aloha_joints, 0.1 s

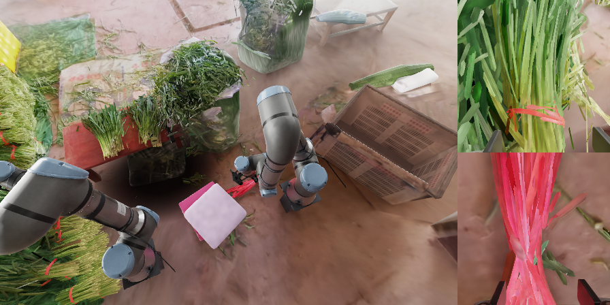R joints -17 -119 -152 -17 81 -26, 231 -279 106, 6 -34 -94, 98 18 0, 72. L joints -42 -103 -117 -31 96 -16, 465 793 354, 15 31 -94, 90 -43 0, 88. Camera -183 61 1347, 44 -19 -88, -39 -92 0
[-0.726, -1.800, -2.042, -0.536, 1.671, -0.274, 1.00, -0.299, -2.082, -2.650, -0.298, 1.409, -0.459, 0.83]

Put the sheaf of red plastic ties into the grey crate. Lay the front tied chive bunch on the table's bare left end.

[-0.714, -1.923, -2.046, -0.409, 1.666, -0.263, 1.00, -0.342, -2.431, -2.650, 0.059, 1.394, -0.506, 0.82]
